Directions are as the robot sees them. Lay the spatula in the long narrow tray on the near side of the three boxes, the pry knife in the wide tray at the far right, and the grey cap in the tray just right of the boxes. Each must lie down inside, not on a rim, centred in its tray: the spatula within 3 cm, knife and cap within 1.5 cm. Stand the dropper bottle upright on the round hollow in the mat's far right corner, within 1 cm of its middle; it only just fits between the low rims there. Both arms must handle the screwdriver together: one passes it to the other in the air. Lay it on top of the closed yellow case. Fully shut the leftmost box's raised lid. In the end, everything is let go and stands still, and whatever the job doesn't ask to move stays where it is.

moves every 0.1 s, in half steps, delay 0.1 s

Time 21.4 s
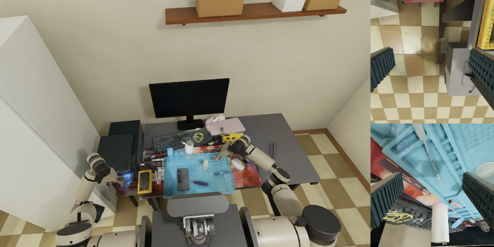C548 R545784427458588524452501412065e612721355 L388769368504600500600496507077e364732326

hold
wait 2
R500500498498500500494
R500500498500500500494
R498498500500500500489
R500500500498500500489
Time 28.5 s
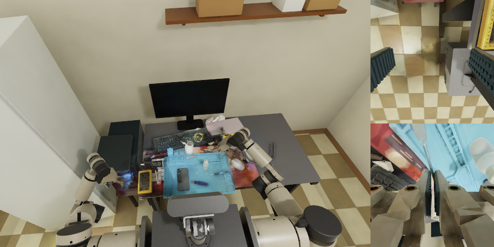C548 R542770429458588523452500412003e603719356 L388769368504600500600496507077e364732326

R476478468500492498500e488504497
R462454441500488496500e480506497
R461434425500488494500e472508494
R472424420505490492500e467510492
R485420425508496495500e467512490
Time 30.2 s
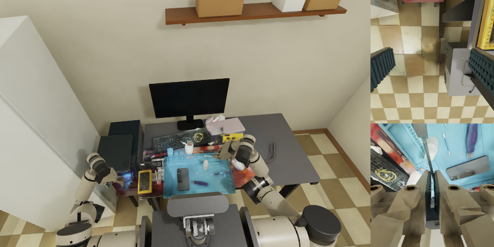C548 R535741399463588528458511410003e591723353 L388769368504600500600496507077e364732326

R443530508502490496500e488494499
R431540509504488494500e486492499
R425552511504488494500e484492497
R425562511504488494500e480494495
R427570515508488495500e480494495
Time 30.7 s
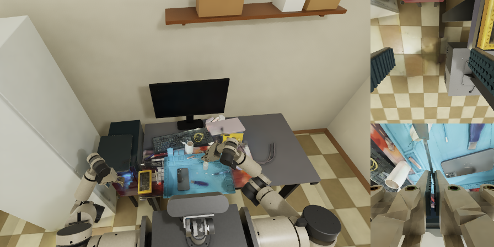C548 R516754402463589528468516407003e587721352 L388769368504600500600496507077e364732326

R430578519511488493500e478494494
R442578524511490493500e476492492
R452574529512492495500e476494492
R464570533514492495500e478496492
R473564536514494495500e478496492
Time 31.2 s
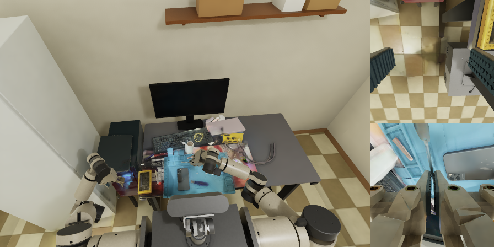C548 R499774410464587535478528407003e581720350 L388769368504600500600496507077e364732326

R479552537514494495500e478496492
R485538537514494497500e480496493
R492528531512496497500e486500493
R494518524510498499500e490500495
R497510514506498498500e496500498
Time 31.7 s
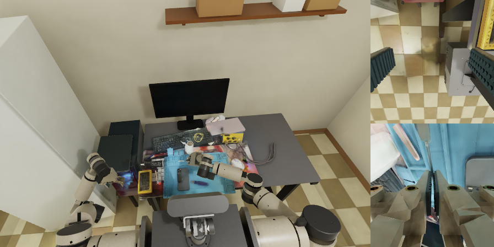C548 R495784419464582544483540410003e577719348 L388769368504600500600496507077e364732326

R502504504e498500500
hold
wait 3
R500502502495492508500
R500504502489482517500
R504506504487480517500
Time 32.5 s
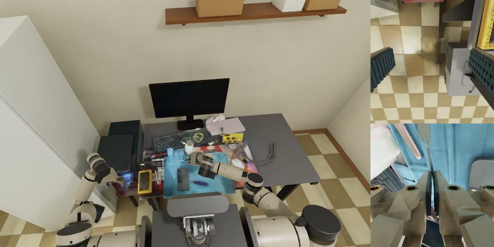C548 R495785420459582540486538408003e578719348 L388769368504600500600496507077e364732326

R504504506487482517500
R500510504493490510500
R498516504
R496516500
R496514500
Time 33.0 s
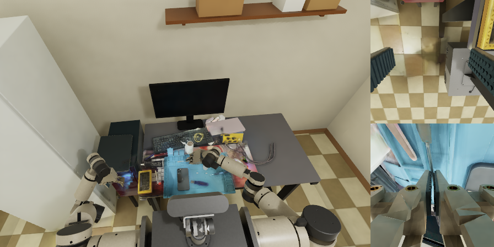C548 R495788421448580529493530405002e579719349 L388769368504600500600496507077e364732326

R496512502
R498508500
R498506500
R498506500
R498504500
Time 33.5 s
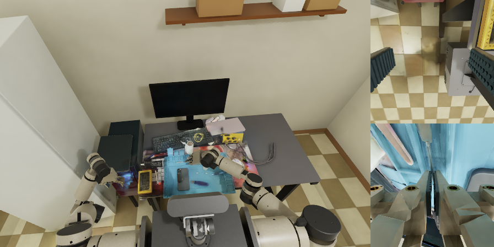C548 R494790421448580529493530405002e576719348 L388769368504600500600496507077e364732326

R500502500500500500514
R500500500500500500510
R500500500500500500507
hold
hold
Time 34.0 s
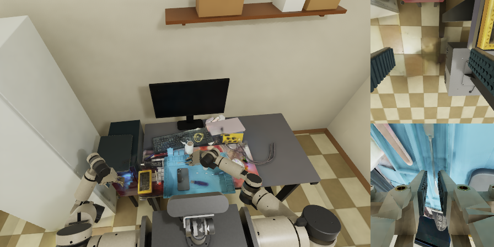C548 R494791421448580529493530405013e576719348 L388769368504600500600496507077e364732326

hold
R502490498
R504480498
R506478498500500500540
R506476498500500500540
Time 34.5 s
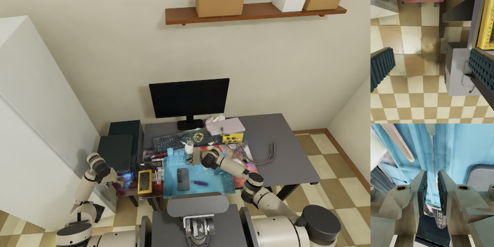C548 R495787420448580529493530405024e579719349 L388769368504600500600496507077e364732326

R504486500500500500531
R500496502500500500513
hold
hold
hold
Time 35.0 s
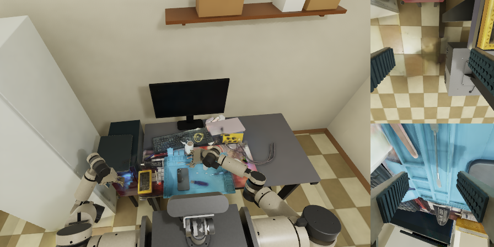C548 R495786420448580529493530405055e581719350 L388769368504600500600496507077e364732326

hold
R501502490498500500500e506504500
R502508466490502497500e508506501
R508514440481502491500e506506498
R516514421475502486500e506508498
R523510409475506484500e512512499
R537504408475510482500e516516499
